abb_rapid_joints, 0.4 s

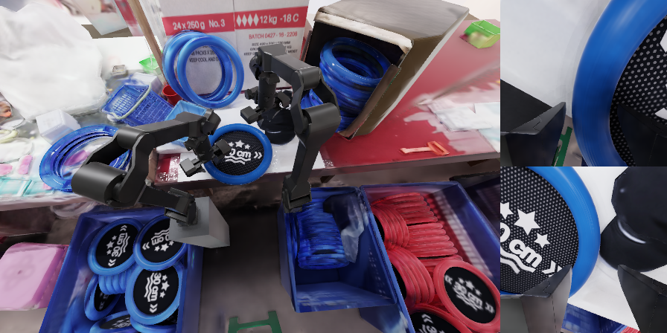R joints 11 101 86 -76 0 -16, 311 -130 127, -3 -1 -100, 46 -89 0, 44. L joints -25 80 43 -54 -1 -56, 182 105 35, -1 2 -100, 50 -86 -2, 50. Camera -151 -10 624, 47 -7 -88, -12 -99 1
T_ROB_R: MoveAbsJ [11.4,101.4,86.1,-76.4,0.4,-15.8], vmax, fine, tool0;
T_ROB_R: g_MoveTo 43.7;
T_ROB_L: MoveAbsJ [-25.1,79.9,42.8,-53.9,-0.6,-55.7], vmax, fine, tool0;
T_ROB_L: g_MoveTo 49.7;

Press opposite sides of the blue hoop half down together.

T_ROB_R: MoveAbsJ [11.5,101.8,81.8,-71.7,0.4,-15.7], vmax, fine, tool0;
T_ROB_R: g_MoveTo 38.1;
T_ROB_L: g_MoveTo 50.2;
